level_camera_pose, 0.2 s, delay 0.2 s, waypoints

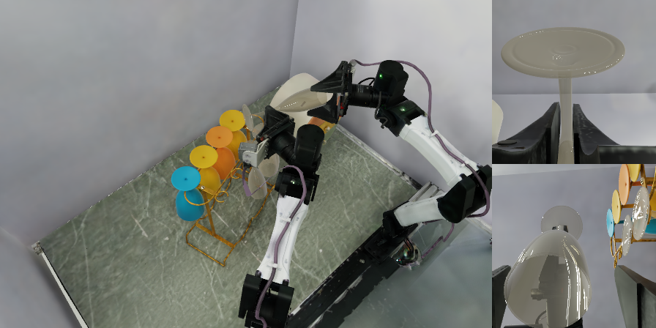R 176 709 690, -98 2 18, 2 100 -3, 80. L 50 699 634, -64 2 77, 1 -100 2, 9. Camera 1153, 0 82 57, 100 0 0
R544677423402502518502600497080 L512675409436502577501400502009

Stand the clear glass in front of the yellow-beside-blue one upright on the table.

R543675423402501522500600498068 L512674408436501577501400502000
